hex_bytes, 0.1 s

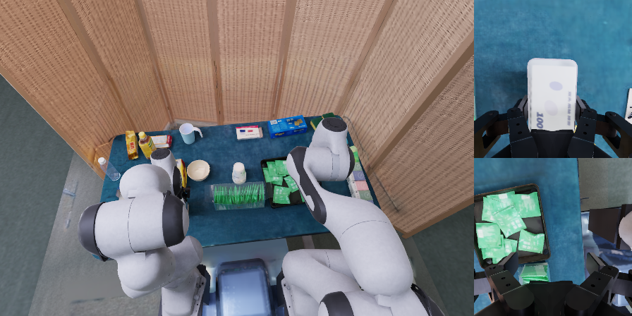R 263 898 470, 0 100 -2, -1 -2 -100, 85. L -290 1102 481, 0 99 -13, -100 -1 -9, 53. Camera 1215, -2 84 54, 100 2 0

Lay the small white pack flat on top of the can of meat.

800800800800800800002800800800800800800DA9
